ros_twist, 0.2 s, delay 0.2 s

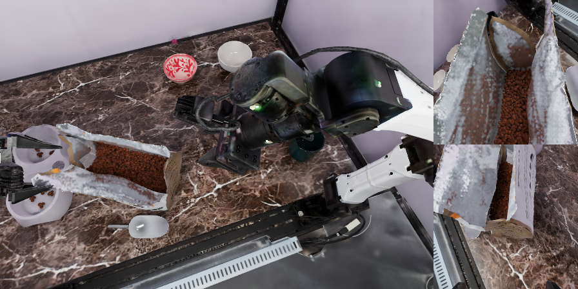R 128 -91 359, 31 62 -72, 89 -45 -1, 60. L 208 193 297, -8 -87 -49, -79 35 -49, 71. Camera -72 -34 790, 41 -15 -90, -32 -95 1

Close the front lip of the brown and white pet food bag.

right_twist: {linear: {x: -0.004, y: -0.008, z: 0.000}, angular: {x: 0.01, y: 0.00, z: 0.00}}
right_gripper: {position: 0.060}
left_twist: {linear: {x: 0.051, y: -0.044, z: 0.002}, angular: {x: 0.11, y: 0.22, z: 0.14}}
left_gripper: {position: 0.072}
